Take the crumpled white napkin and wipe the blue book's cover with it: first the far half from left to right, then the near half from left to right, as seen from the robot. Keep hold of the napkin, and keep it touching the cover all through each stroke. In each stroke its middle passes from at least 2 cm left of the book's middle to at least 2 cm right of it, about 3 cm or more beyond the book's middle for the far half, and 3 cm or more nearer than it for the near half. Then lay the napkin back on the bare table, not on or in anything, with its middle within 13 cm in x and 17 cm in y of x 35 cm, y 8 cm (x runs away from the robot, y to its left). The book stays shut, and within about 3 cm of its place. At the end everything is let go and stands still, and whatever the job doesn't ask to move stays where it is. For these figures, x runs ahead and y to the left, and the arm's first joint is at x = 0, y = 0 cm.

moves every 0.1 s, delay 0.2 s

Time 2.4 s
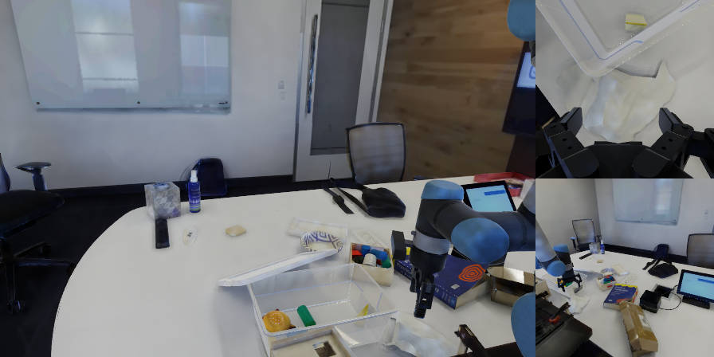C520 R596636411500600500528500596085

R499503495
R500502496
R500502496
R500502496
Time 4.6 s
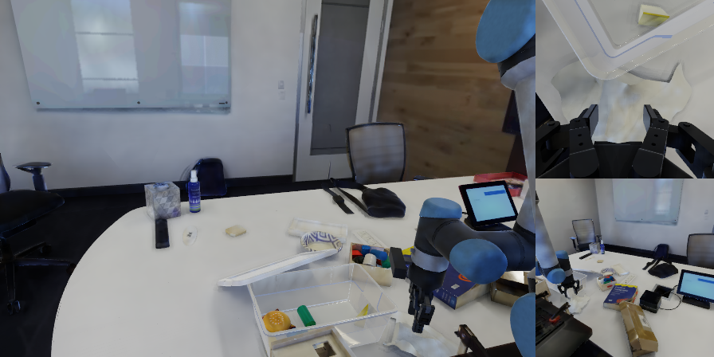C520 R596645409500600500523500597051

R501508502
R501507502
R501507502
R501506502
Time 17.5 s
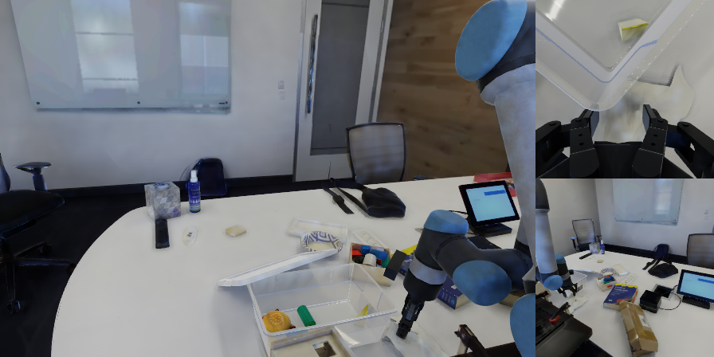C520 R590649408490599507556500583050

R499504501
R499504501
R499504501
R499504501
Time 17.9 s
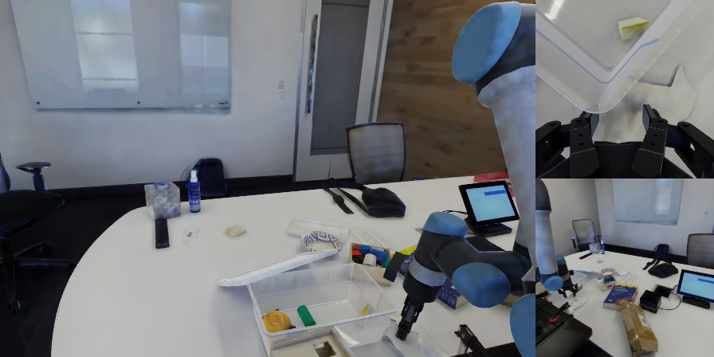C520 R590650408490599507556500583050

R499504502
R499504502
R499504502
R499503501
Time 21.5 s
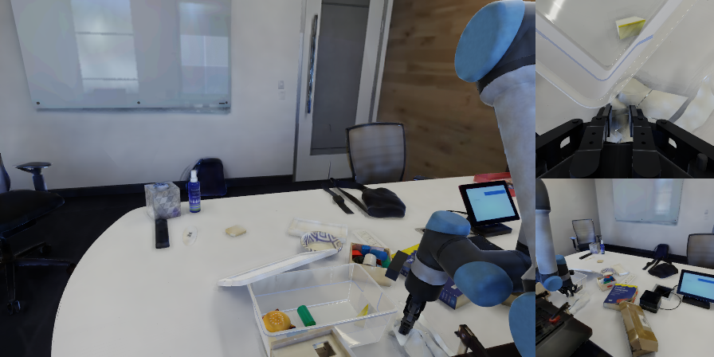C520 R591649408490599507557500582018

R503494499500500500482
R502496500
R502497500
R501498500
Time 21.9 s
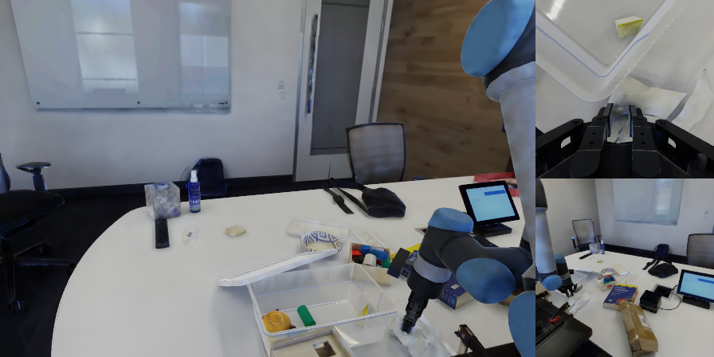C520 R591648408490599507557500582018

hold
hold
hold
hold
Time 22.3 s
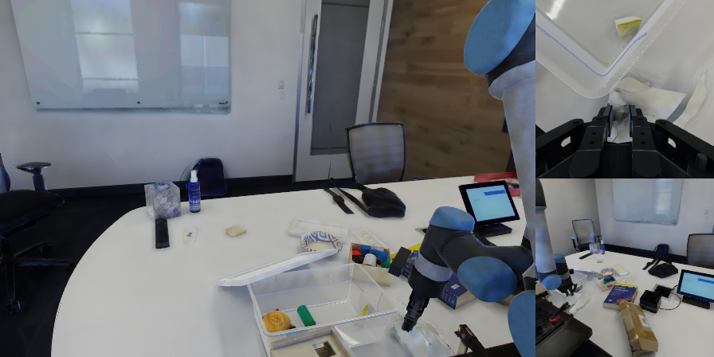C520 R592647408490599507557500582017

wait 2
R502496501
R504492501
R506488501
R508485502
R509484502
R509483502
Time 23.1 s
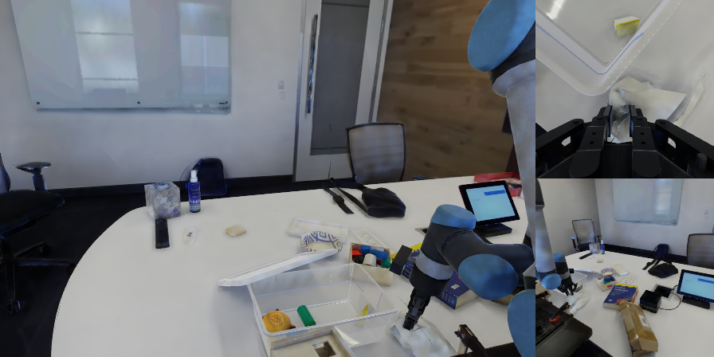C520 R593645408490599507557500582017

R509483502
R509482502
R509482502
R509482501
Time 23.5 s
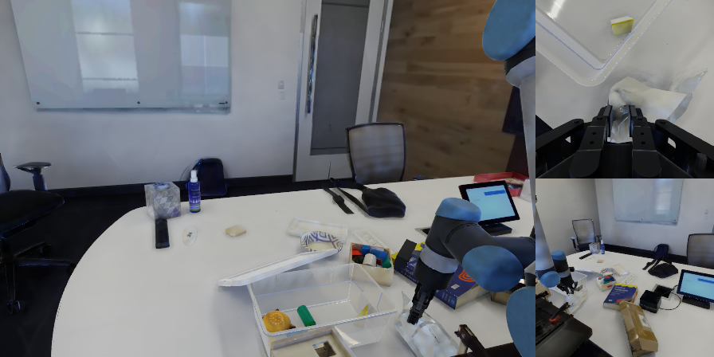C520 R595642409490599507557500582017

R507486501
R505490500
R503494500
R502497500
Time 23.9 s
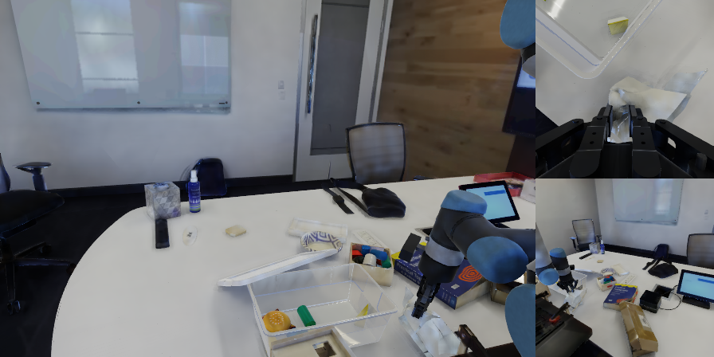C520 R597638409490599507557500582017

hold
hold
hold
hold
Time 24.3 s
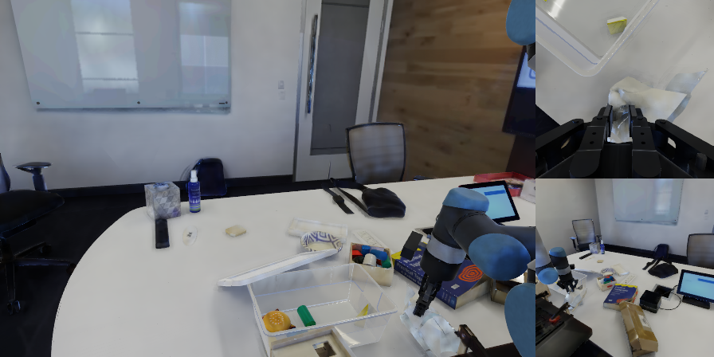C520 R597636409490599507557500582017

hold
R502495502499501499490
R505490504498502498490
R507485506498503497490
R507487506498503497490
R508485507498503497490
R509484508498504497490
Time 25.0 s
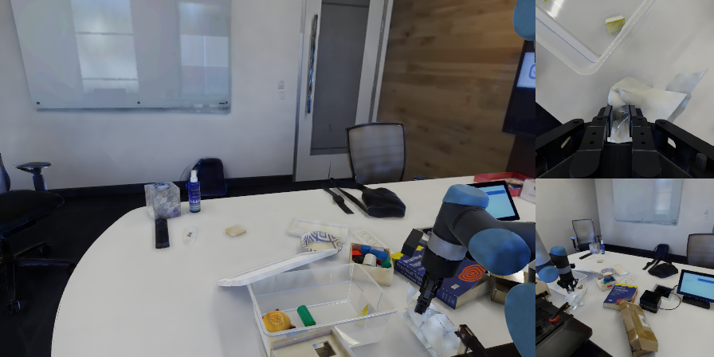C520 R598635409491599506558501582017

R510482508498504497490
R511481509498505496490
R510482508498504496490
R510482509498504496490
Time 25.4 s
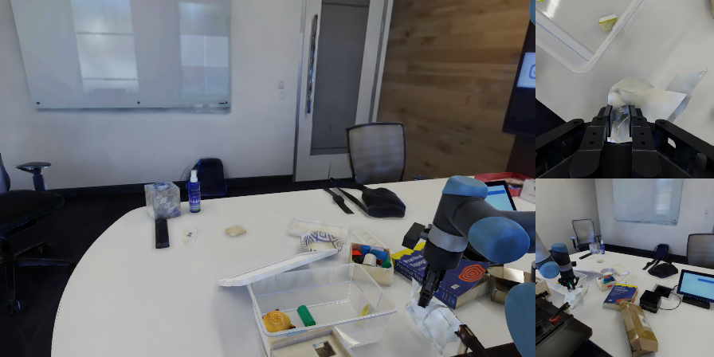C520 R600631411493600504560501580017

R510481509498504496490
R510480510498505496490
R511479510498505496490
R510481509498505496490
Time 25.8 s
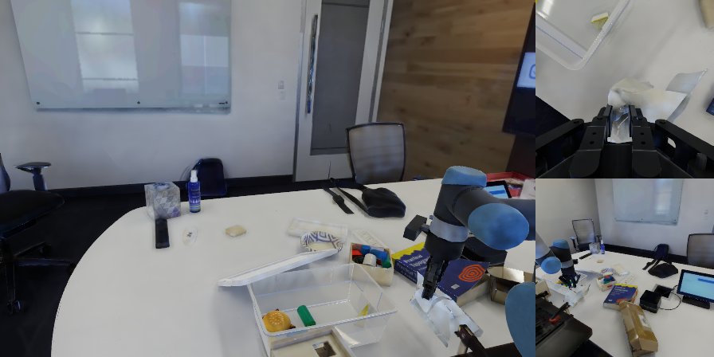C520 R602627412497600502563501578017

R508485507498504497490
R505490505499502498490
R503494504
R502497503
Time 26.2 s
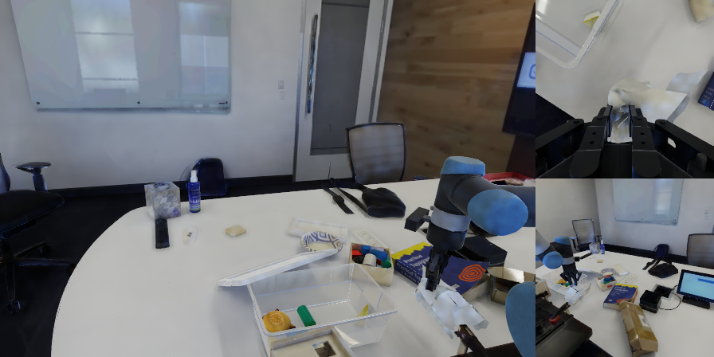C520 R605622414499600500566500575017

R502498502
R501499502
hold
hold
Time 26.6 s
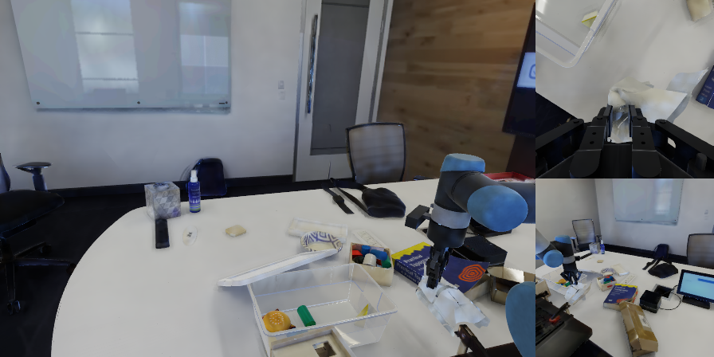C520 R605621415500600500566500575017

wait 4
R500500505500502500490
R502499521500506500490
R505498544500512500490
R509497570499519500490
R514497596499526500490
R519498616499532500490
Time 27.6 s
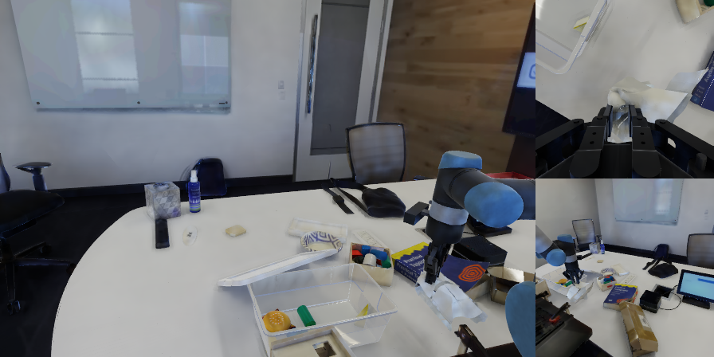C520 R606621420500600500569499572017

R524500630500537500490
R520501603500530500490
R523503605500531500490
R525506604500531500490
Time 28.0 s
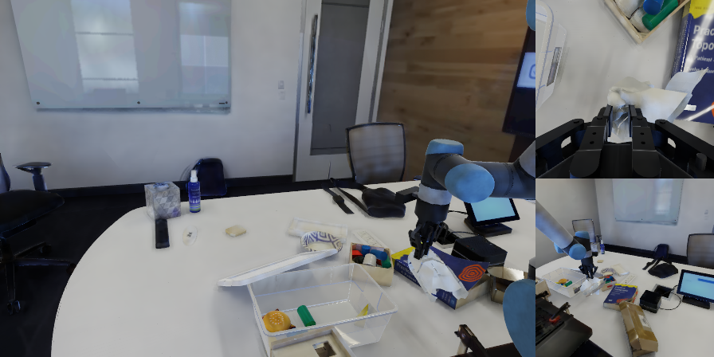C520 R610620445500600500585500553017

R528508606499532501490
R528510602499532501490
R526510588499528501490
R520509566499522500490
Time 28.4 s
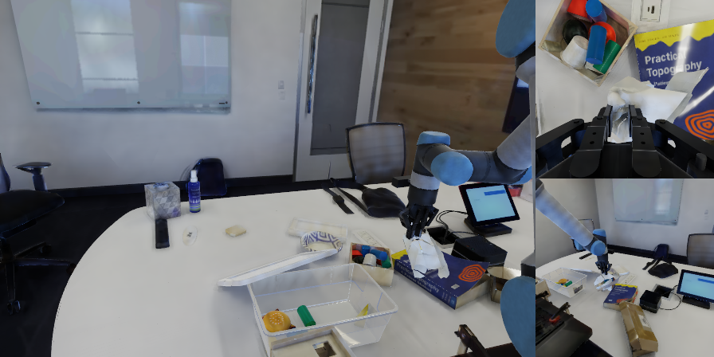C520 R616620471500600501595499530017

R514507542499514500490
R508506524499509500490
R505504511500504500490
R503503505
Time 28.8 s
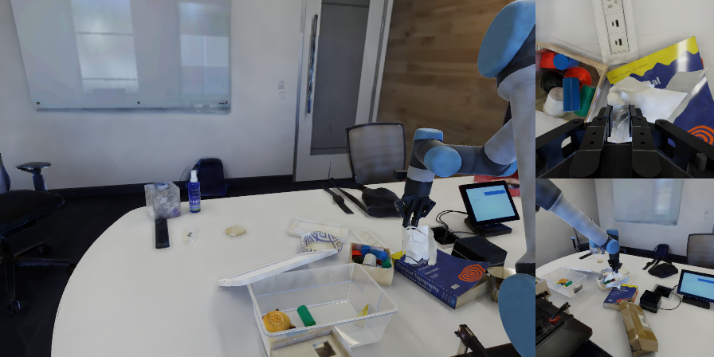C520 R621622488500600500599500511017

R502503501
R501503500
R501502500
hold
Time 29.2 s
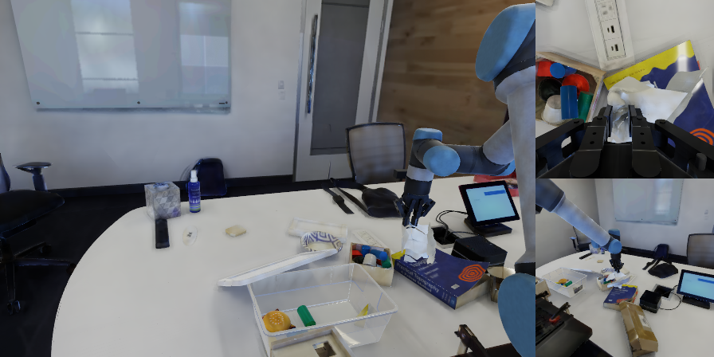C520 R622622490500600500600500508017

hold
hold
hold
hold
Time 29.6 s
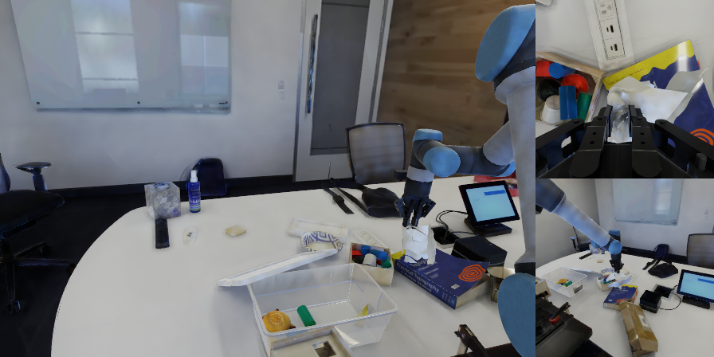C520 R622623490500600500600500508017

R500506500
R500512501
R501518501
R501522501
R502524501
R502525501
R502524501
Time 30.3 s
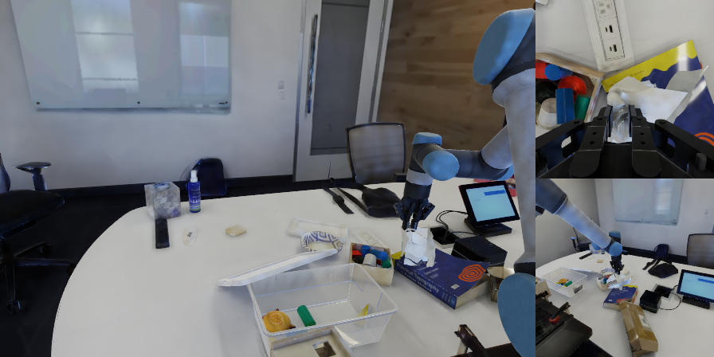C520 R622626491500600500600500508017

R503524501
R504524502
R503519502
R508514504
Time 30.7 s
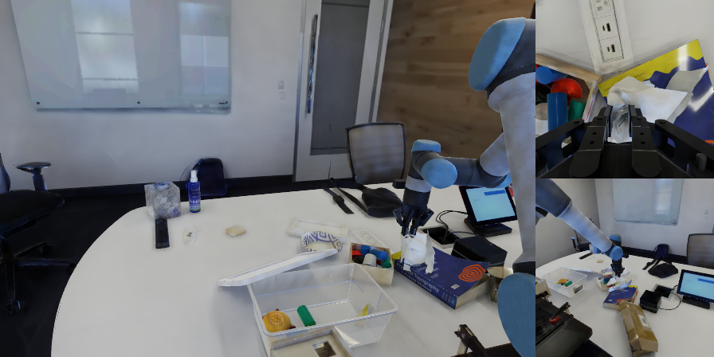C520 R623632491500600500600500508017

R512508507
R516504509
R519502510
R521501511
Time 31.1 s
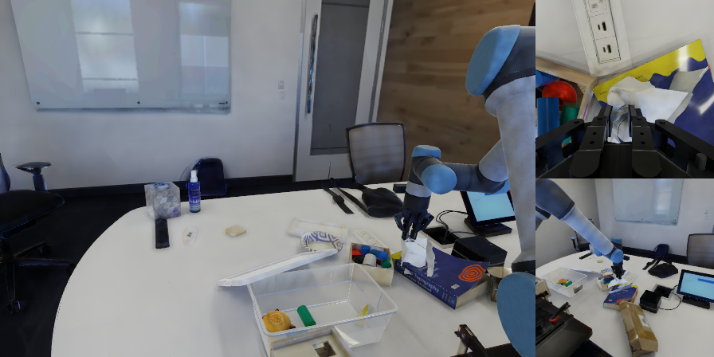C520 R625636492500600500600500508017

R521501511
R521500511
R521500511
R516500508
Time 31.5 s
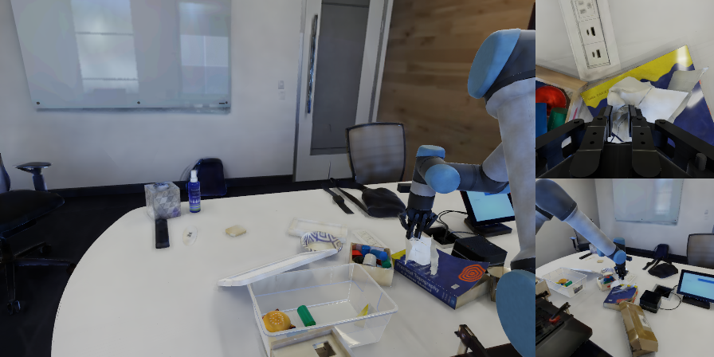C520 R630636495500600500600500508017

R515500508
R514500507
R514500507
R513501507
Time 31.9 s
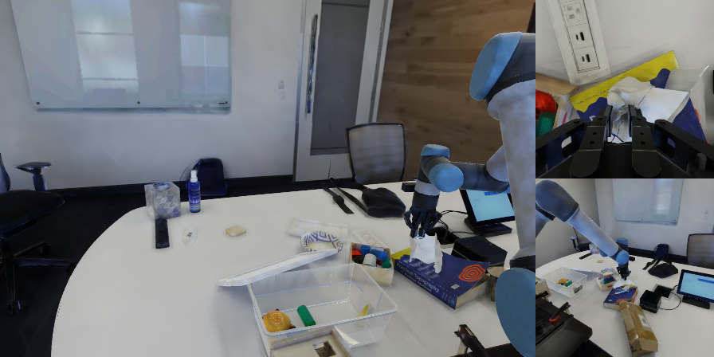C520 R634636497500600500600500508017

R513501507
R512501506
R511500506
R510500505
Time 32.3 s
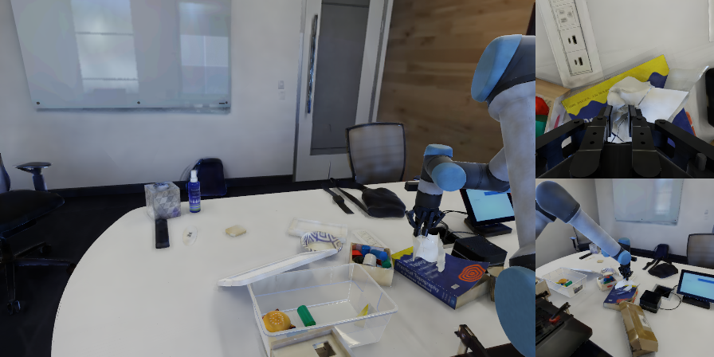C520 R637636499500600500600500508016

R509500505
R508500504
R507500504
R506500503
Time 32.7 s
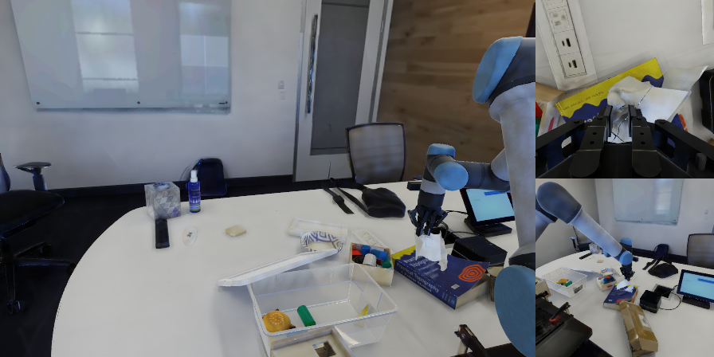C520 R640636500500600500600500508016

R505500503
R505501502
R504501502
R504501502
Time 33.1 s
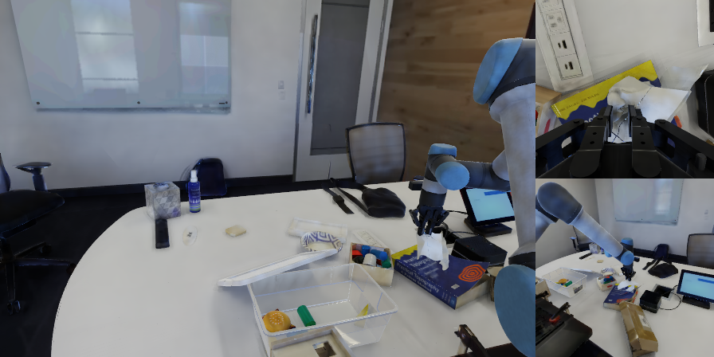C520 R642636501500600500600500508016

R504500502
R504500502
R504500502
R503500502
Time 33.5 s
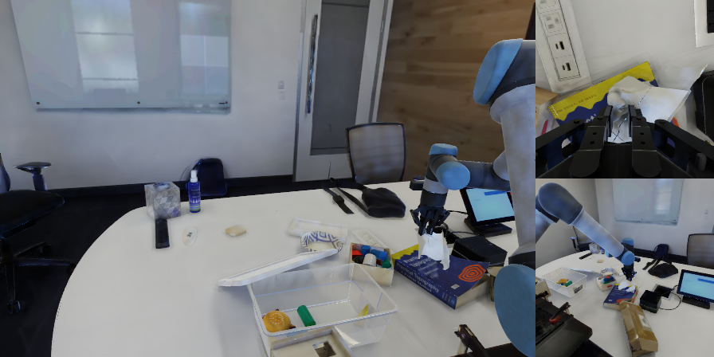C520 R643636502500600500600500508016

R503500501
R503500501
R503501501
R503501501
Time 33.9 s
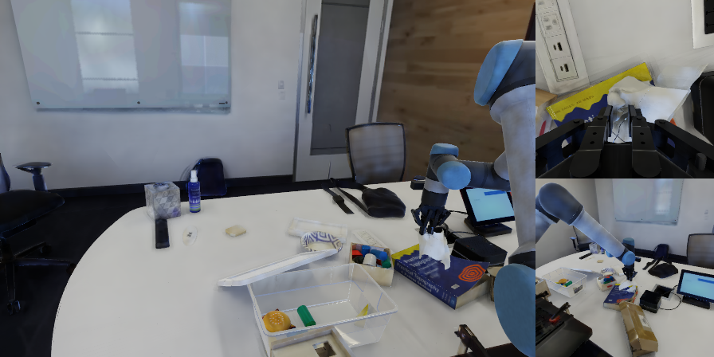C520 R644636502500600500600500508016

R503501502
R502500501
hold
hold
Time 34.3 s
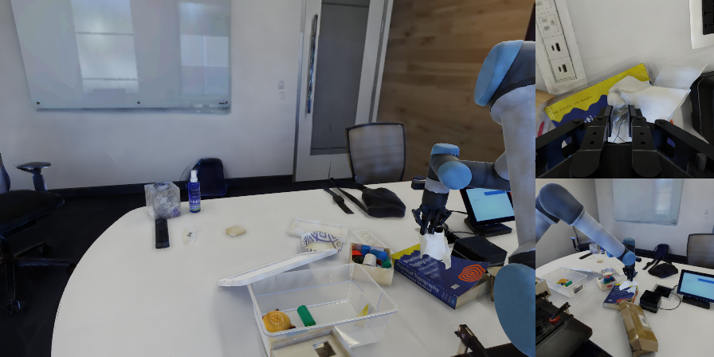C520 R644636502500600500600500508016

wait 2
R500495498
R499489497
R498483496
R498478495
R498475494
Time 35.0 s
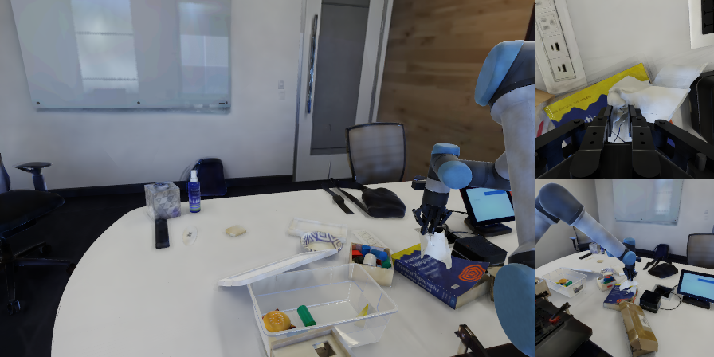C520 R645635502500600500600500508016

R497474494
R497473493
R497473493
R496479489
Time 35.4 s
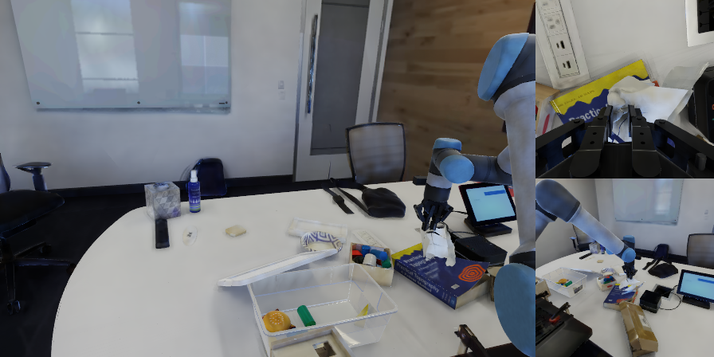C520 R644631501500600500600500508016

R494484485
R493490481
R492493478
R492495477
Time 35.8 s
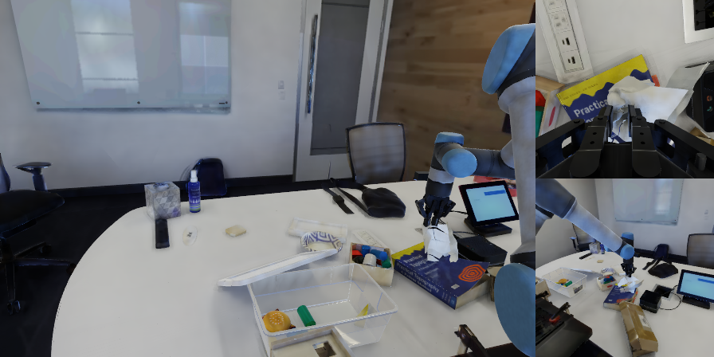C520 R644626499500600500600500508016

R492496477
R491497476
R492497478500500500490
R492497478500500500491
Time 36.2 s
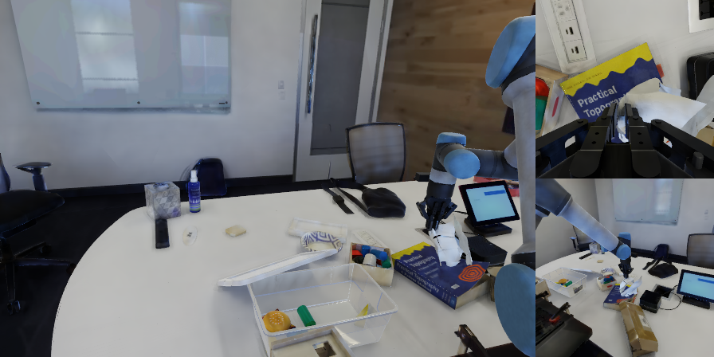C520 R642625493500600500600500508010

R492497478500500500491
R492497478501501500491
R492497477
R491497477
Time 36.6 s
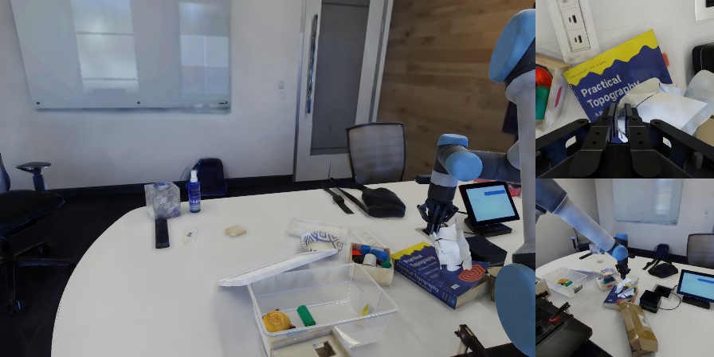C520 R641626488500600499600500508009

R491497476
R491498476
R492498478
R492498478
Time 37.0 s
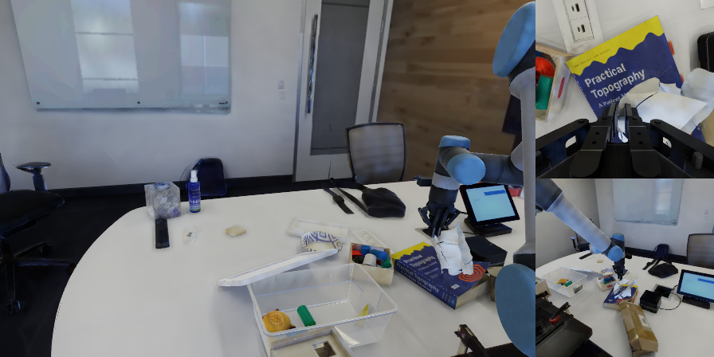C520 R639626482500600500600500507009

R492497478
R492497478
R492497477
R492497476
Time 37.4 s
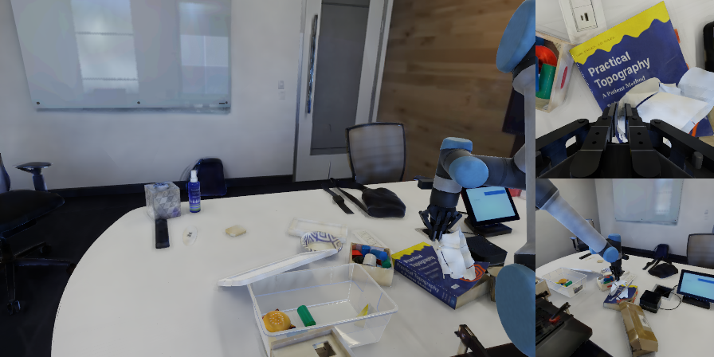C520 R637626477500600500600500507009

R492498476
R492498477
R492498478
R494502484
